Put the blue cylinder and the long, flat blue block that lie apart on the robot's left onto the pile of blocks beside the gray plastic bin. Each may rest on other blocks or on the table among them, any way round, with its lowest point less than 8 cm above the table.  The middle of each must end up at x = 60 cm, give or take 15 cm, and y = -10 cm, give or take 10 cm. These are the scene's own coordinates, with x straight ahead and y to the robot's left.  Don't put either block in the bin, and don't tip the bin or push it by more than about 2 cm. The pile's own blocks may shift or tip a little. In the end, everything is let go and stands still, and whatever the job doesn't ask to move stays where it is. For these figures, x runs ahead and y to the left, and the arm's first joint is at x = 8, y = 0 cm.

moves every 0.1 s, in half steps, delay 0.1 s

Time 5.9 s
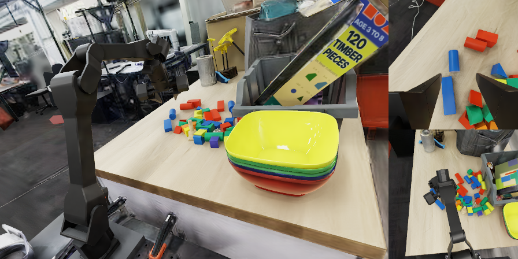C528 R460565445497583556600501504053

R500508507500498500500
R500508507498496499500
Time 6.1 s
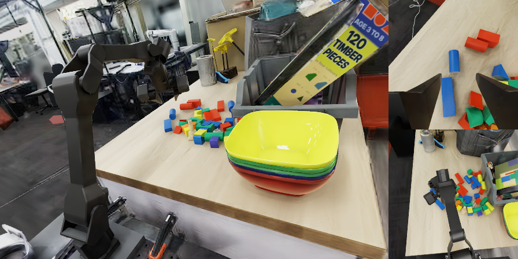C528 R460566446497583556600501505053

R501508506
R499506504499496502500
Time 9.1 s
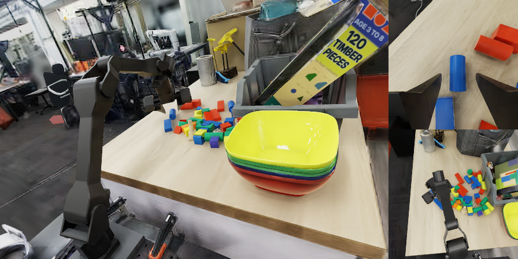C528 R458581455494584554600501510053

R499506504
R498508506
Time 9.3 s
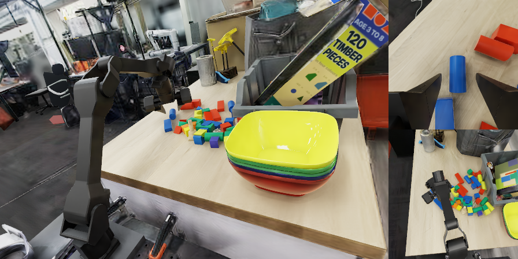C528 R458581456494584554600501510053

R500508507
R501506506
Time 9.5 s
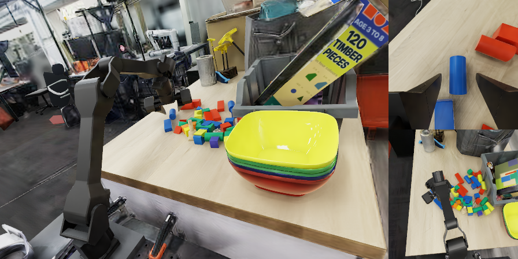C528 R458582456494584554600501510053

R501504506
R499506504
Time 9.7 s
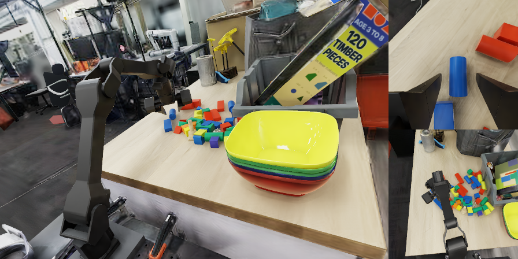C528 R458583457494584554600501510053

R498506506
R498506506
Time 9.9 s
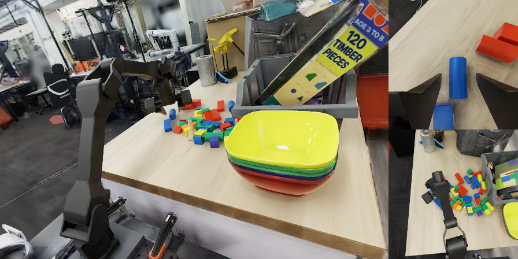C528 R458583457494584554600501510053

R498506506
R499504504
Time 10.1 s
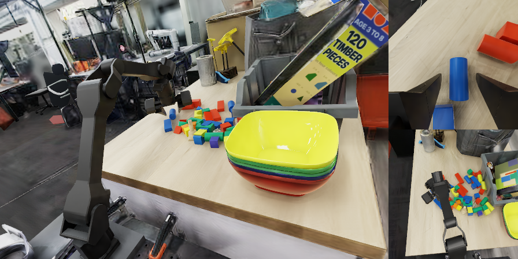C528 R458584458494584554600501510053

R500500503500500500464
R500498503500500500464
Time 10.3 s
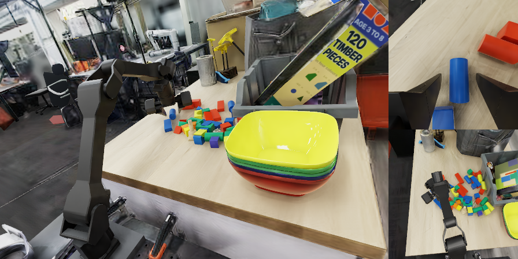C528 R458585458494584554600501510047

R500498503500500500478
R499500502500500500493
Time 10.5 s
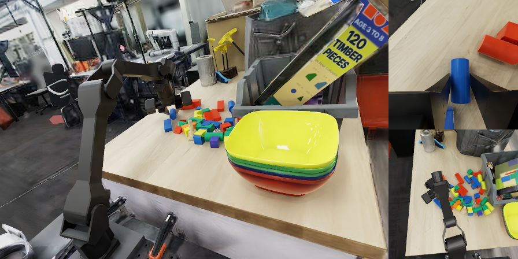C528 R458585458494584553600501510025

R500498500500500500494
R500500500500500500493
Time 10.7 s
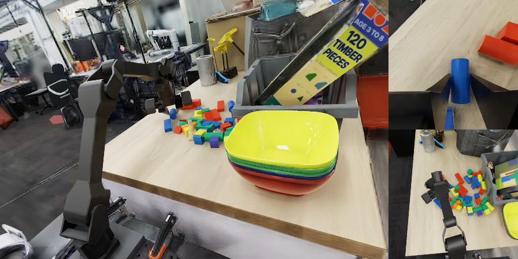C528 R458585458494584553600501510025

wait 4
R503472500
R504444498
R519416492503506500490
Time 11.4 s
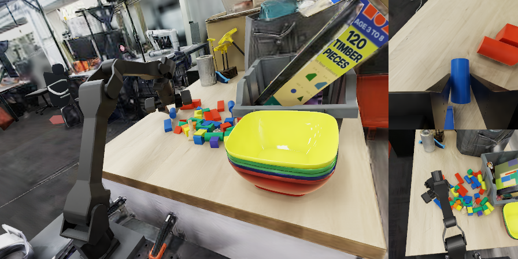C528 R458582458494585553600501510025

R534406485503510500490
R535440484500508500490
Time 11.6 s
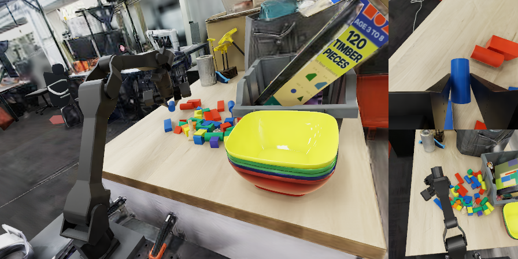C528 R460573458495584554600501508025

R531476486500504500504
R528500486
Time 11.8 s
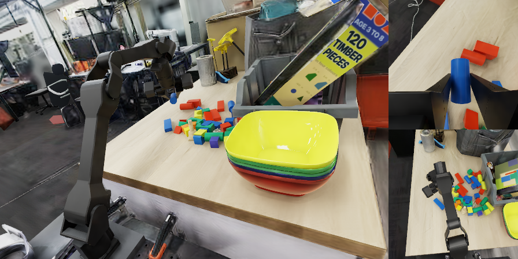C528 R464567456497584554600501504025

R527498488500502500500
R527492488500504500490
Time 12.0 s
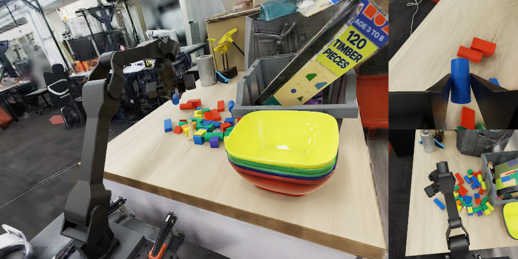C528 R467568455496584554600502504025

R525492486
R525492486501502498490
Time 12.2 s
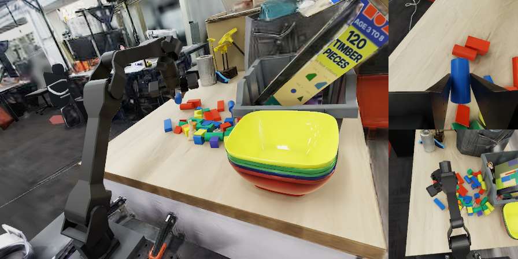C528 R469567453497584554600502502025

R526496489501502498504
R527498488500504500500
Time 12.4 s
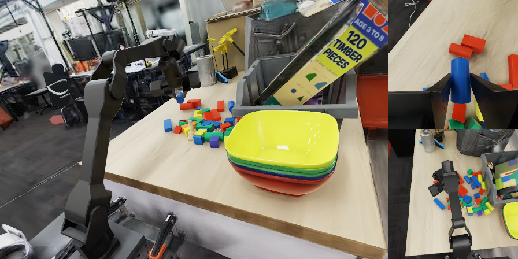C528 R472567452498584554600501502025

R527496488
R525500486502502501490
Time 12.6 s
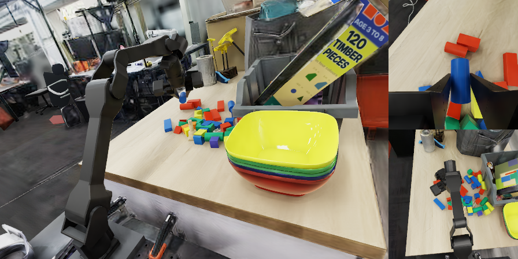C528 R475567451499584554600501500025

R525498486502502501490
R526498489500504500490
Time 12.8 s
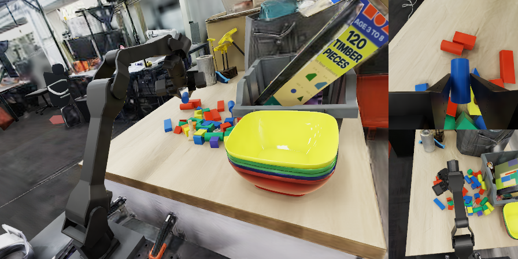C528 R477567449499584554600502500025

R527498488500504500504
R516500492
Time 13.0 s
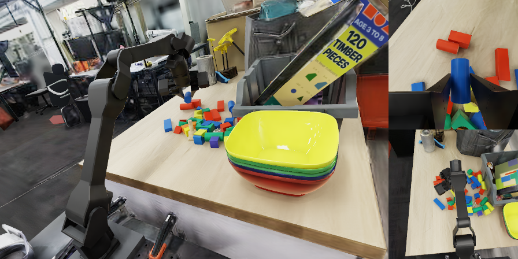C528 R480567448499584554600502498025

R516502492
R522500491501502498490
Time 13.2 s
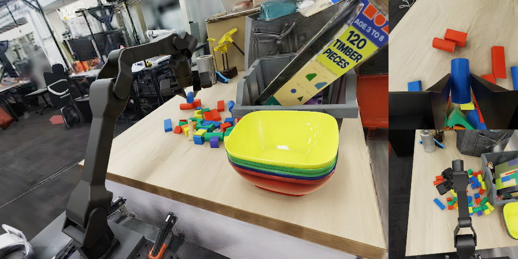C528 R482567447500584554600502497025

R524500488
R528500486500504500490
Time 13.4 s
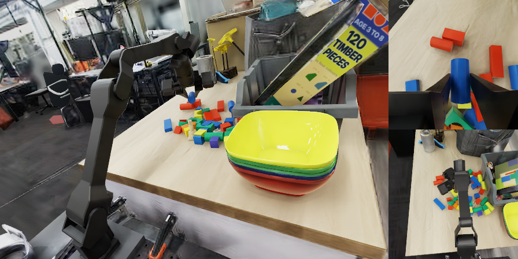C528 R484567446500584554600502497025

R527498488500504500504
R527500488
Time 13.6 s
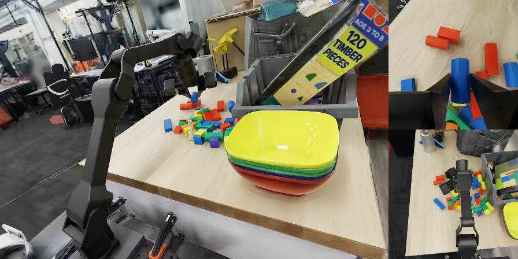C528 R487567445501584554600502496025

R527502488
R516500492500502500490
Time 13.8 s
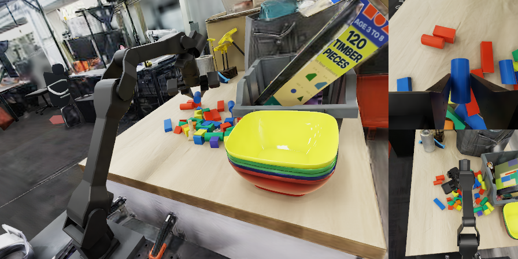C528 R489567443501584554600502495025

R516502492
R519506492500502500490
